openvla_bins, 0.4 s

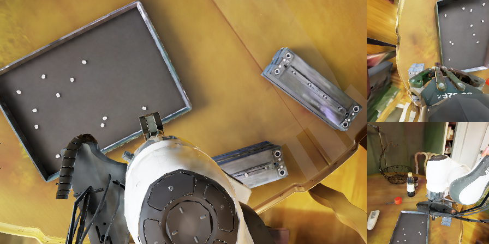R -37 45 613, -13 -7 99, -26 -96 -10, 4. Camera 681, 15 9 -98

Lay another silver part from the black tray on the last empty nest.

205 139 131 128 128 129 0
